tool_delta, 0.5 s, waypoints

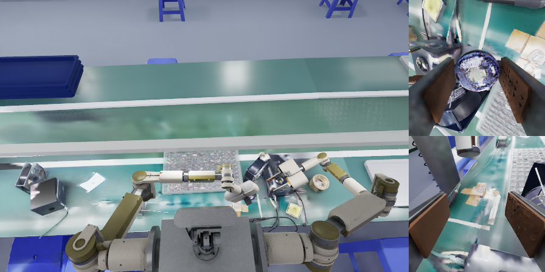R 365 1226 479, -84 39 -37, -35 11 93, 57. L 236 1209 412, 48 87 15, -83 50 -26, 44. Camera 1372, 0 84 54, 100 0 0

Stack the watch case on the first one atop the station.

R579479594487467493501 L500500500500500500496
